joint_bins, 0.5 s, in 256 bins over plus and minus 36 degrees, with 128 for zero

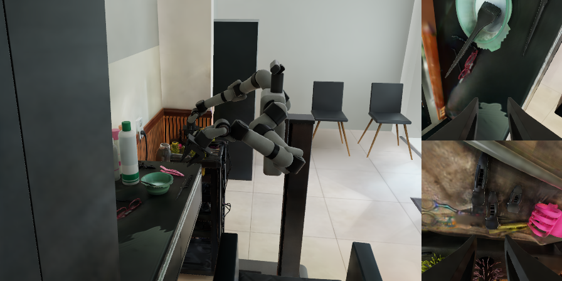R joints -50 48 -54 -53 -24 -13 -59, 502 -431 67, 7 -9 -99, 98 17 6, 28. L joints 43 63 92 -119 1 -5 -86, 327 537 339, 60 13 -79, -77 -16 -61, 29. Camera 54 1790 891, 13 -93 -34, -99 -14 0

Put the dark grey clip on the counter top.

134 119 136 140 118 124 131 82 128 128 128 128 128 128 128 86
